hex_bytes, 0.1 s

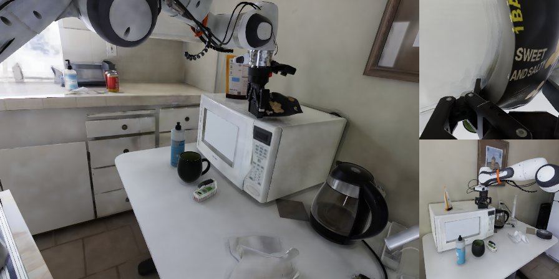R 184 209 794, 8 100 2, 19 1 -98, 81. Camera 526, 3 38 93, 100 -9 0

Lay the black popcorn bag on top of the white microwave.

8008057FE80A7F87FE171
